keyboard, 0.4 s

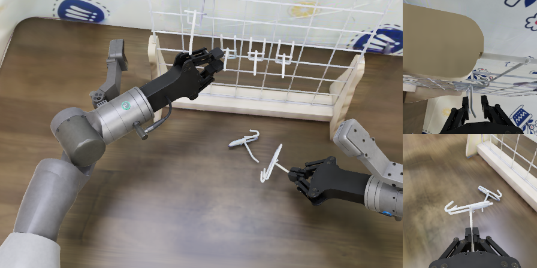R 162 825 311, -77 51 39, 51 11 85, 3. L 25 691 461, 82 1 57, -10 -98 16, 21. Camera 905, 0 90 43, 100 0 0

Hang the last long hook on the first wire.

R> d5 r48 w15 k12 e10 j16 x3 L> a26 f10 s23 i6 e3 j5
